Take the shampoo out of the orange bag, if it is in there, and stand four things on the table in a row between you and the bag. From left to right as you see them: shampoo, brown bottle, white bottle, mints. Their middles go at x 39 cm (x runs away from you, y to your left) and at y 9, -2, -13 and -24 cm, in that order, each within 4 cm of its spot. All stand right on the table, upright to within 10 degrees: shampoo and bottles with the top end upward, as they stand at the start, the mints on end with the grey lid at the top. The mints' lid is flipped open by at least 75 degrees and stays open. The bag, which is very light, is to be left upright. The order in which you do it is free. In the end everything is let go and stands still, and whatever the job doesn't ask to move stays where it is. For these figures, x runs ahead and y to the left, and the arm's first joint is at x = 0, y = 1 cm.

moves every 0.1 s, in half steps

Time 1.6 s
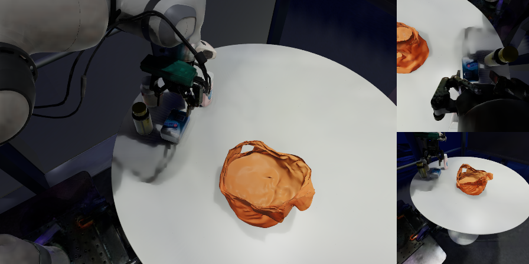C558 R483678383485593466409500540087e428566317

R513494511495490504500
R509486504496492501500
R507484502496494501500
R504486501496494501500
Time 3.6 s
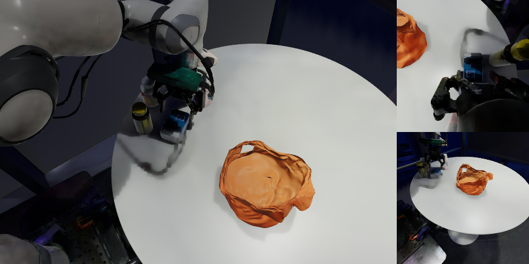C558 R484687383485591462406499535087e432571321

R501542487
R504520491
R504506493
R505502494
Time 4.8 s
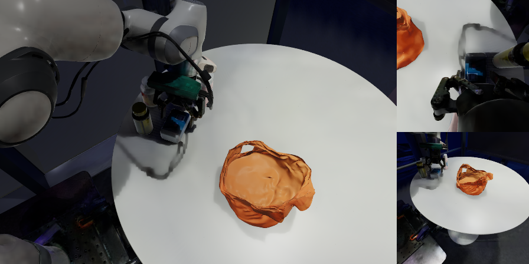C558 R485690381486592464406500535087e432570320

hold
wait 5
R499502502498500501460
R499502502498500501460
R499502502498500501460
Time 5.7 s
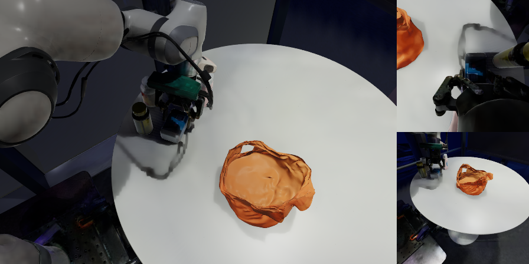C558 R485690381486592464406500535069e432570320

R501502504500500500460
R501500504500498500460
R501500504500498500460
R501500504500498500460
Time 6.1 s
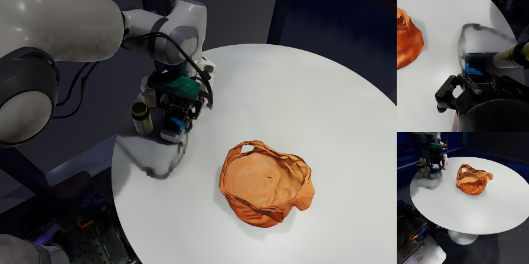C558 R485690381486592464406500535061e432570320

R501500504500498500460
hold
hold
hold
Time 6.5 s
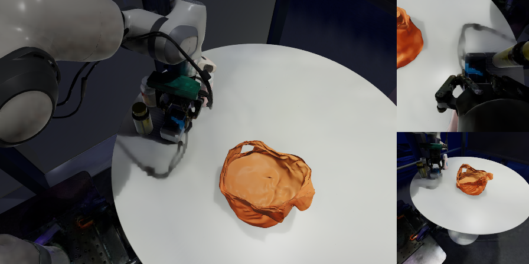C558 R485690381486592464406500535061e432570320

hold
R502482499
R501466498
R508438471503516480490
R514412442504532463490
R526408388510552441490
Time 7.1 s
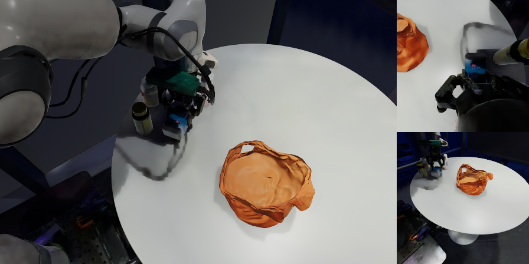C558 R488685380492594466410508542061e429567317

R532414343514564425490
R528430309516570418490
R519444291517572416490
R512454288520572417490
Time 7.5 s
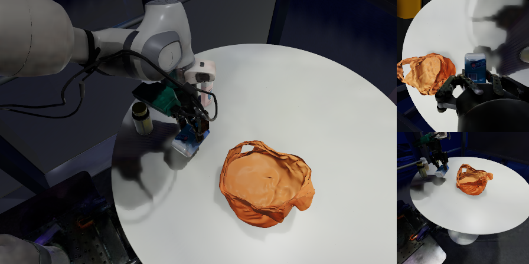C558 R498675358520592468439538570061e416557302

R511460293522570419490
R512462297522570419490
R516462302522570419490
R517462306524570418490
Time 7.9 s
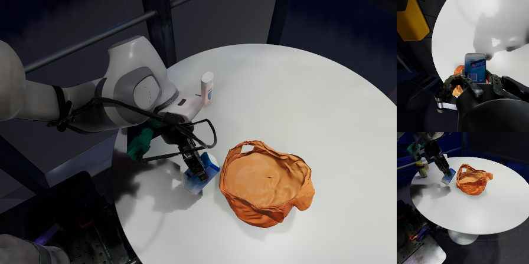C558 R505670330545580462486549586061e403552287

R518464311524568418490
R519468313524568418490
R518474318524570416490
R514494340522570419490
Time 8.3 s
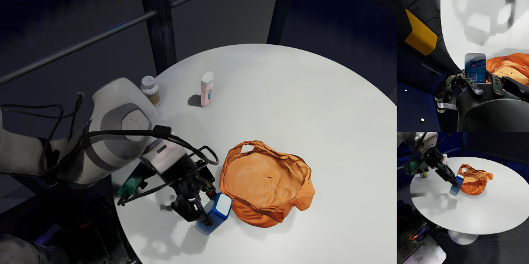C558 R512666303561562450536535587061e398552283

R511512357518570420490
R505536396515562429490
R502558429511554438490
R499568461508538456490
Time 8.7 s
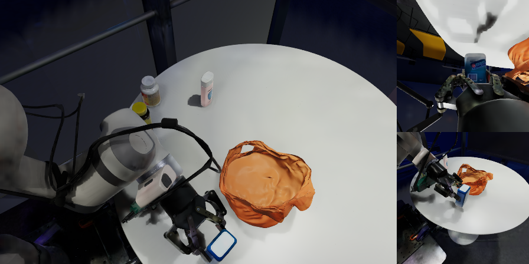C558 R513670287562544435569509572061e405552286

R502568479505528467490
R505554488501516481490
R504542491499510490490
R502530491499506496490
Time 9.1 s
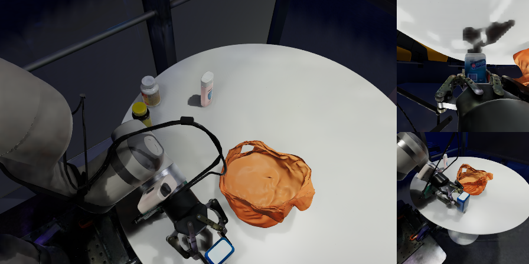C558 R514679286560540431575500566061e417555292

R500522492
R497510490
R495504489
R493500490
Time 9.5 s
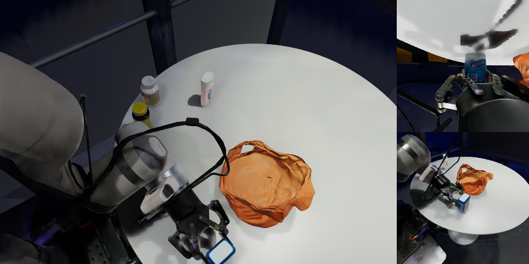C558 R514681286560540431576500565061e420556294

R493500490
R491500490
R491500490
R491500490
R491500490
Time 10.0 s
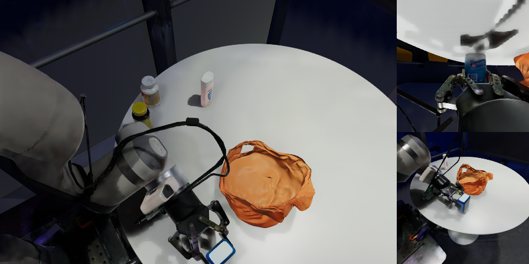C558 R514681286560539430576500565061e420556294

R491500492
R494500493
R494500495
R495500497
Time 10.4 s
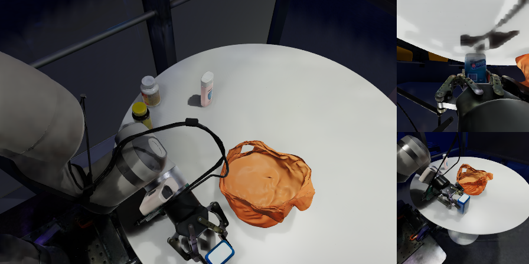C558 R514681285560538430576500565061e420556294

R496500499
hold
hold
hold
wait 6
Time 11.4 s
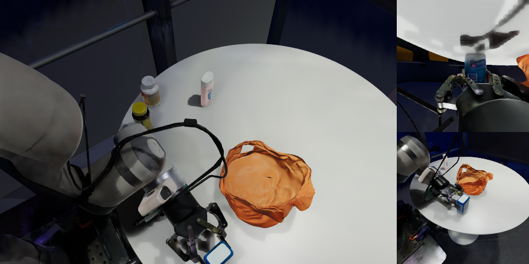C558 R513681285560538429576500565061e419556294

R502498501502500499526
R502498501502500499526
R502482501505500503526
R500466500508500506519
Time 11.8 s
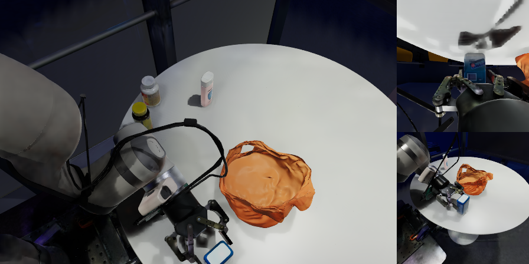C558 R513680285560539430576499565081e418555293

R499430498517500516510
R496400495524500524500
R494408495538500539500
R490430495551498548500
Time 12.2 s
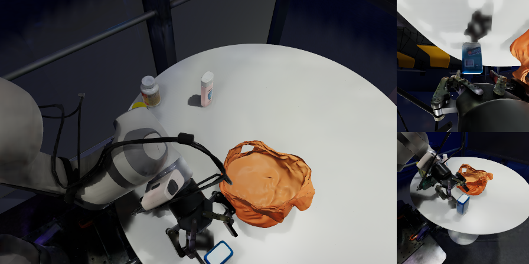C558 R514670286553556436577499563087e405552286

R488458495559496554500
R489478497564494556500
R491492498565494558500
R497498503565494558500
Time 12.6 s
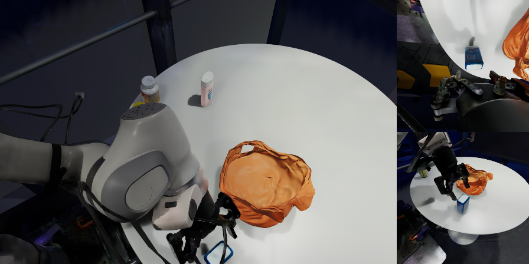C558 R512666285533586461578499563087e393552277

R503502510564494556500
R506506515564492556500
R504514515563492559500
R506520515562492563500
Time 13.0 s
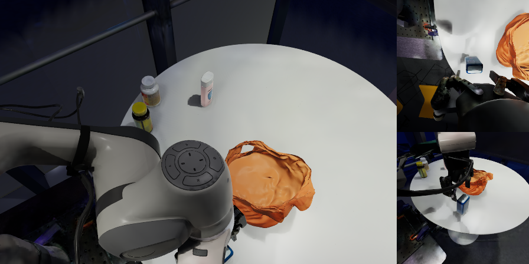C558 R510665286509599495578496562087e396552273

R510524514560492562500
R517528514557492559500
R520528513548492551500
R522526512540492545500
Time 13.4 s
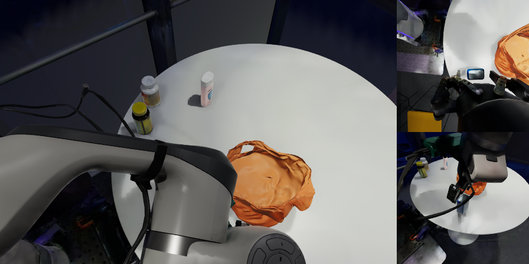C558 R509668287484596525578497562087e410553276

R523522508528492533500
R521516507520492525500
R518510503511494518500
R513506502508494512500
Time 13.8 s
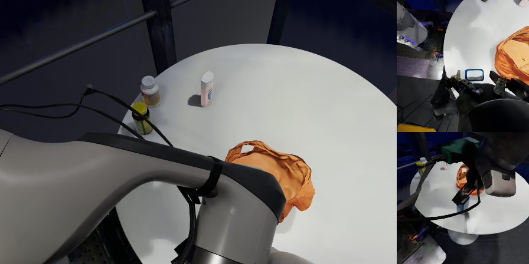C558 R510670288474591533577499563087e421555281

R509502502505496509500
R507500502504496507500
R505500503504498505500
R506502500
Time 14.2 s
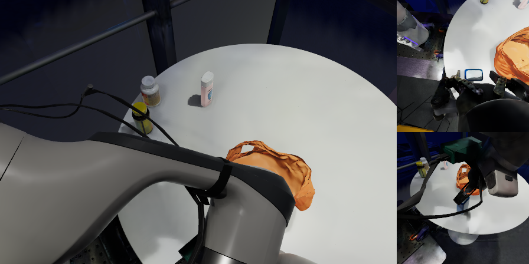C558 R511670288472590534577499564087e424556282

R504504501
R502504501
hold
hold
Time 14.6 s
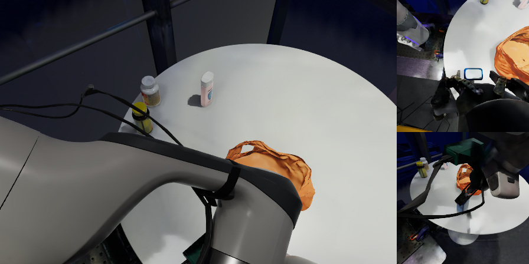C558 R511670288471589534576500564087e426557283

hold
R499496502
R499496502
R499496502
hold
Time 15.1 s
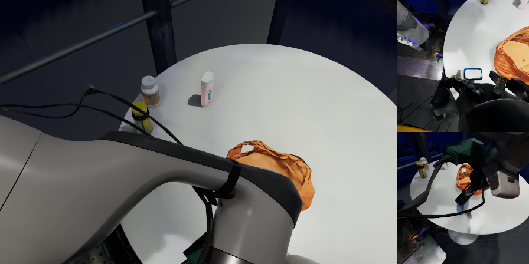C558 R512670288471589534576500565087e426557283

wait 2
R496498499
R494498500
R492500500
R492500500
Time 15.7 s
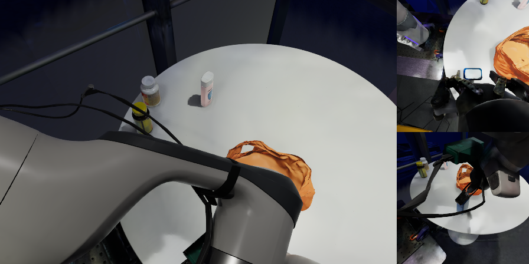C558 R512670288471589534576500565087e425556283

R492502500
R492502500
R492504500
R492504500
R494502500
R496502499
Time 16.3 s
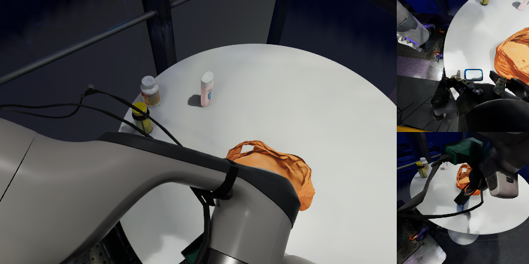C558 R511670288471589535576500565087e425556282

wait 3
R503502497
R503502497
R503502497
R503502497
